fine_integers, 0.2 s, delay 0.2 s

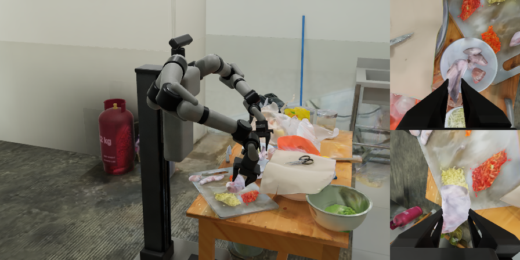R 382 -246 111, -37 4 -93, 89 30 -34, 46. L 404 103 116, 20 -43 -88, -97 -18 -13, 23. Base. Camera 736 -1677 865, -33 88 -34, 94 35 0
38176,-24605,11111,-16654,-22506,2684,4648,40394,10283,11575,21754,-18706,6505,2336,0,0,0

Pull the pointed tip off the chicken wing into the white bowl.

38299,-24662,11153,-16722,-22491,2694,4032,39523,10378,6748,21941,-18348,6248,1931,-1,0,-3
